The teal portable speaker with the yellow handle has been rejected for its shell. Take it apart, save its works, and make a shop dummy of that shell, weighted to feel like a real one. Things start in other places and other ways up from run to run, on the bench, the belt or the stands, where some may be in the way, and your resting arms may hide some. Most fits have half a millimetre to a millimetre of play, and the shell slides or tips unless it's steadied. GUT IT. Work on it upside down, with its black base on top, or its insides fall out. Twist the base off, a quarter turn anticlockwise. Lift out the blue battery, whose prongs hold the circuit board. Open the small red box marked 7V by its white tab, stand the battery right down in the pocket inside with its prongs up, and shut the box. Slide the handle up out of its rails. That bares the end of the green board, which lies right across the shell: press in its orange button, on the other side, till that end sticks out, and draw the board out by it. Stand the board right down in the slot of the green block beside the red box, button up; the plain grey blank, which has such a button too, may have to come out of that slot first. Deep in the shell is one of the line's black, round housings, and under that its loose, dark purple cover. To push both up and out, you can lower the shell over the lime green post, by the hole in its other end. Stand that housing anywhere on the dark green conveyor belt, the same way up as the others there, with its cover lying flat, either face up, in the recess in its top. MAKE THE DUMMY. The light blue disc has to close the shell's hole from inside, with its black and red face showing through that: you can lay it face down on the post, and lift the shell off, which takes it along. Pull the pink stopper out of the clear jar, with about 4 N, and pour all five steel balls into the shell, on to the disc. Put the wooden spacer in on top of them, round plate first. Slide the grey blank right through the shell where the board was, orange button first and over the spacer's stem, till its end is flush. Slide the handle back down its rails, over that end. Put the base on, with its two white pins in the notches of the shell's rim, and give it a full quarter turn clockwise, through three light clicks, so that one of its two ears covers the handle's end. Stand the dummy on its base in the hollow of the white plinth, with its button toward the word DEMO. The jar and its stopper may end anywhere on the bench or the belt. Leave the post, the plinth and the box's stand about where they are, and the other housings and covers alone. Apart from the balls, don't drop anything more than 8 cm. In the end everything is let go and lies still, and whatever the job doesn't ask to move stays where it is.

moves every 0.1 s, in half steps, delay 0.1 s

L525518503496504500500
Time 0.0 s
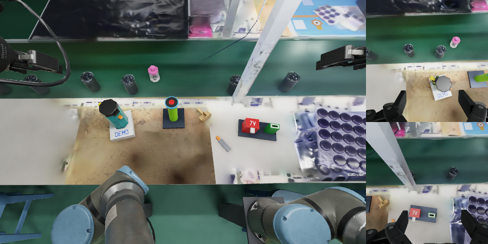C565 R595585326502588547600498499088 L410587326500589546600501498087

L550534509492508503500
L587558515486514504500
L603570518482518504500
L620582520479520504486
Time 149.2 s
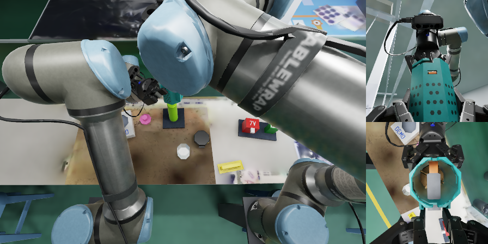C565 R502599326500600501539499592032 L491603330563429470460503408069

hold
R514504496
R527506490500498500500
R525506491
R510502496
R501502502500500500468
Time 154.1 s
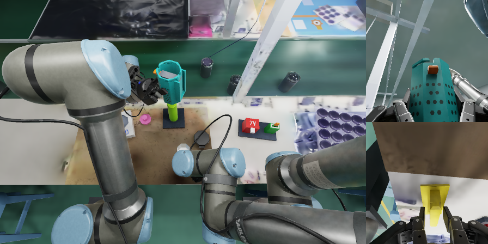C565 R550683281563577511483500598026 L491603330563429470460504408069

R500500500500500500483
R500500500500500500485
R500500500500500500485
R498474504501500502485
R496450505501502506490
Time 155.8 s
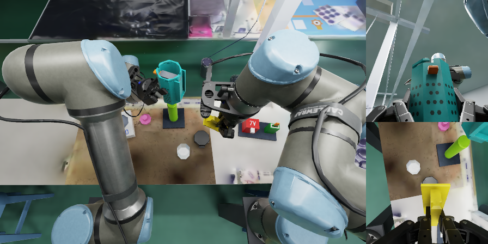C565 R526619305485598514513488598015 L491603330563429470460504408069

R445366555507516557490
R445366555505516558490
R443368556505516558490
R443370556507516557490
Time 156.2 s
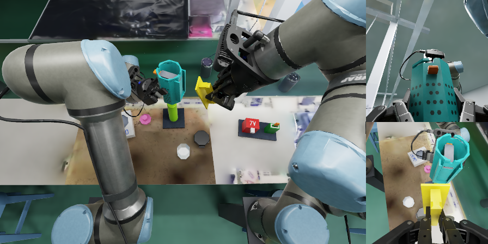C565 R515595315452585521527492596015 L491603330563429470460504408069

R444394551506514548490
R449418546505512542490
R456466532501506525490
R465496524501504513490
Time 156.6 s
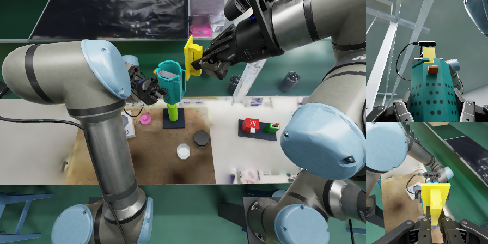C565 R505576324431567529537498593015 L491603330563429470460504408069

R480512510
R491506505
hold
hold
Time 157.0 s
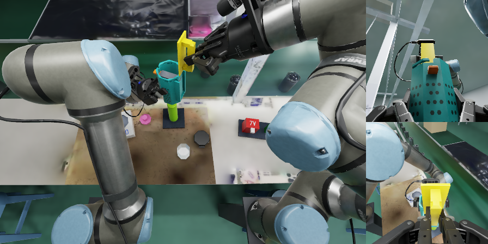C565 R502577326429564530538499593015 L491603330563429470460504408069

R498514501499498498490
R497526502498496497490
R495530503
R493526504
R495524503
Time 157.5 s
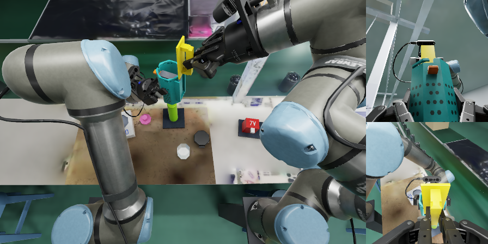C565 R501581326430566528536499593015 L491603330563429470460504408069

R497524502
R500514500
R500508500
hold
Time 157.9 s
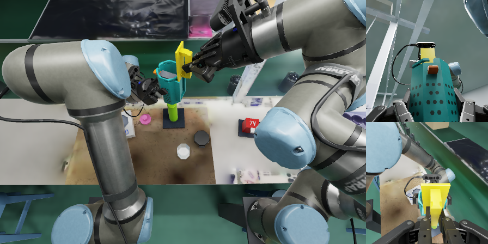C565 R501584327430566528536499593015 L491603330563429470460504408069

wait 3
R500510500
R500520500
R500538500
R500548500
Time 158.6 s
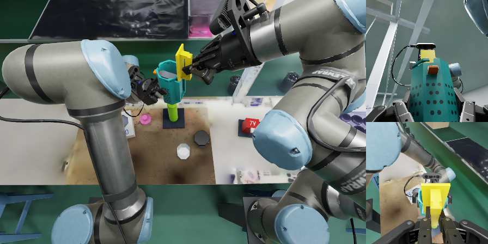C565 R501587327430566528536499593015 L491603330563429470460504408069

R500560500
R501564502
R501566502
R501564502
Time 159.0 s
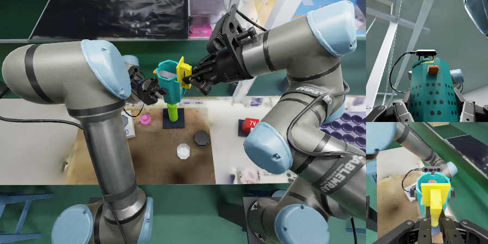C565 R501597327430566528536499593015 L491603330563429470460503408069

R501550502
R501538502
R500520500
R500510500
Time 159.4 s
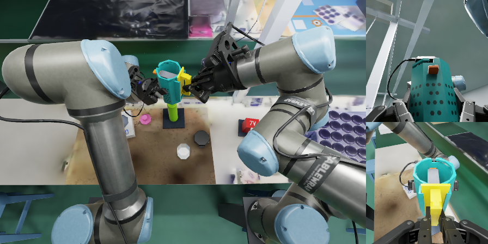C565 R501605327430566528536499593015 L491603331563429470460503408069

R500500500500500500517
R500500500500500500517
R500500500500500500517
R500500500500500500510
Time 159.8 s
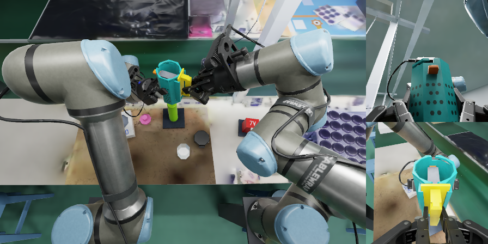C565 R501607327430566528536499593027 L491603331563429470460503408069

hold
hold
R519482493
R540464485
R546470476496504498500
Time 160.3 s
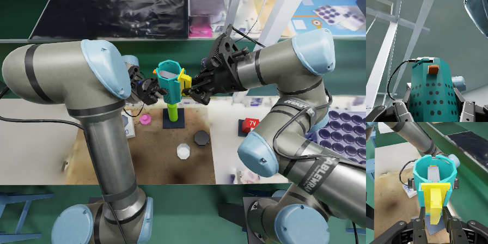C565 R503605326430566527536499593032 L491603330563429470460503408069

R537494472494510494500
R527540460486522490500
R522570449481528488500
R519600439474536485500
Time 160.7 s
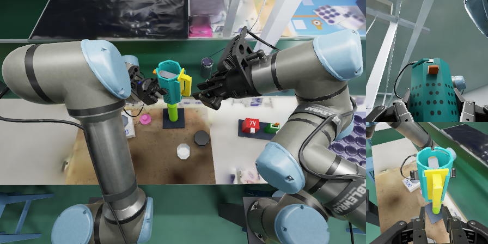C565 R509607320435570530544503590032 L491603330563429470460503408069

R517612436472540482500
R515626441470546478540
R515628448467550478540
R517634466464556475540
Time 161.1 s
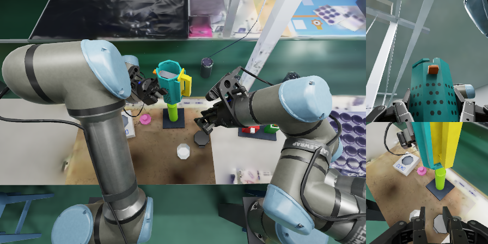C565 R513628309453583531567511574039 L491603330563429470460504408069

R519636477460560473540
R520636497458564470529
R521632508458564470515
R519616523459562471500
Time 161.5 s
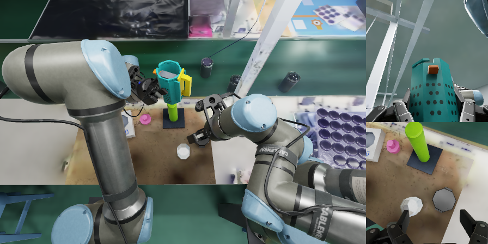C565 R516653306479595521591511540086 L491603330563429470460504408069

R518602529461556475500
R511572529471544480500
R509554523480532487500
R503524512491516494500
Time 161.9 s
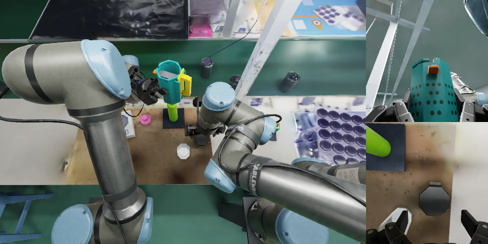C565 R519670310498600503600502506088 L491603330563429470460504408069

R501510506496508498500
R498498501
hold
hold
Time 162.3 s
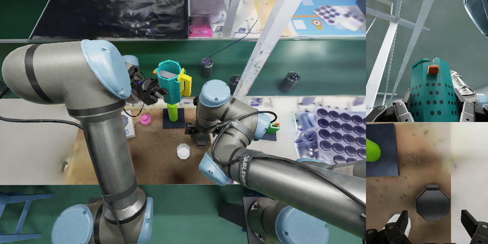C565 R519672311500600500600500501088 L491603330563429470460504408069

R499526503
R501552502
R503566501
R502558499
